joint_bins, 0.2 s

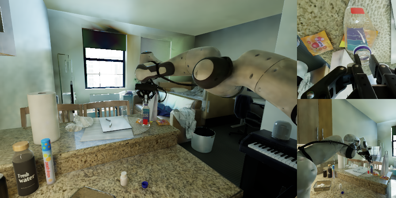R joints -6 62 21 -36 -32 114 44, 878 -17 321, 31 -19 -93, 53 85 1, 22. Camera -4 465 539, 85 -49 -19, -49 -87 3

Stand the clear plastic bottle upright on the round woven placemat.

128 125 127 123 129 130 129 0
